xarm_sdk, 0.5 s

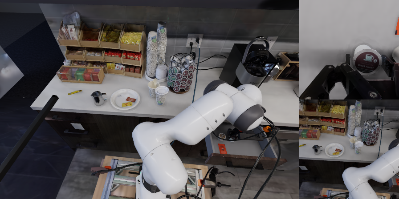R 379 -545 -128, 0 0 -100, -4 100 0, 60. Camera -204 2 852, 67 8 -74, 12 -99 0
arm.set_servo_cartesian([379.1, -544.5, -127.6, -179.9, 0.2, -177.6])
arm.set_gripper_position(576)

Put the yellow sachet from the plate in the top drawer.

arm.set_servo_cartesian([373.8, -493.4, -48.6, -179.8, 0.1, -182.6])
arm.set_gripper_position(572)
